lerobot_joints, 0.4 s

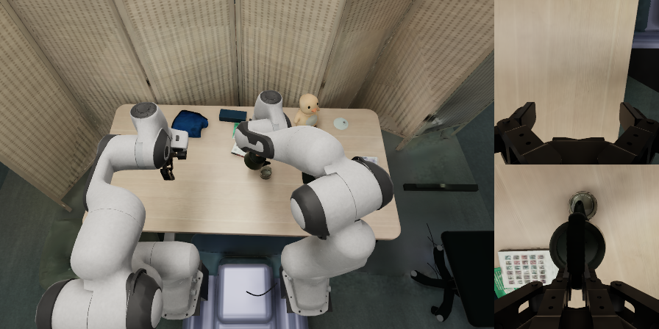R joints 7 -3 12 -137 9 139 80, 475 -73 206, 5 11 -99, -93 37 -1, 10. L joints 0 -40 -1 -153 -1 113 44, 335 241 308, 1 0 -100, -100 0 -1, 85. Camera -174 -26 1245, 48 0 -88, -3 -100 -1
{"right_j1.pos": 7.3, "right_j2.pos": -3.3, "right_j3.pos": 11.7, "right_j4.pos": -137.4, "right_j5.pos": 8.8, "right_j6.pos": 138.9, "right_j7.pos": 79.6, "right_grip.pos": 12, "left_j1.pos": -0.3, "left_j2.pos": -39.8, "left_j3.pos": -1.1, "left_j4.pos": -153.0, "left_j5.pos": -0.9, "left_j6.pos": 113.4, "left_j7.pos": 44.0, "left_grip.pos": 100}

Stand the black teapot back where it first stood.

{"right_j1.pos": 5.0, "right_j2.pos": 6.7, "right_j3.pos": 10.8, "right_j4.pos": -123.3, "right_j5.pos": -7.8, "right_j6.pos": 123.7, "right_j7.pos": 92.5, "right_grip.pos": 0, "left_j1.pos": -0.3, "left_j2.pos": -39.8, "left_j3.pos": -1.1, "left_j4.pos": -153.0, "left_j5.pos": -0.9, "left_j6.pos": 113.4, "left_j7.pos": 44.0, "left_grip.pos": 100}
